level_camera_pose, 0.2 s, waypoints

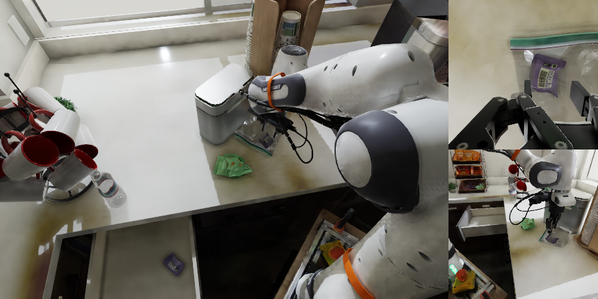R 168 713 605, -4 100 2, -80 -4 60, 49. Camera 789, -1 81 59, 100 1 0
R542678401496600502420496560049

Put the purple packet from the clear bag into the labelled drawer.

R542678403496600503422495563049
